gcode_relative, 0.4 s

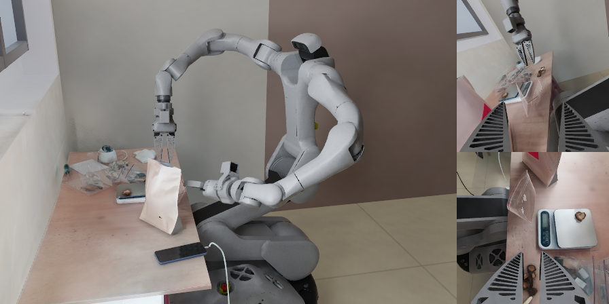R 240 -224 116, 11 35 -93, 98 -20 4, 33. L 196 106 118, 22 -92 -32, -89 -5 -46, 103. Base. Camera 664 1619 834, -34 -88 -34, -93 36 0

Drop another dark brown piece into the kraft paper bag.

T1 G91 G1 X-5.7 Y-40.1 Z-26.3 A-7.2 B2.3 C2.0 S33.4
T2 G91 G1 X0.0 Y0.0 Z0.0 A0.0 B0.0 C0.0 S104.1
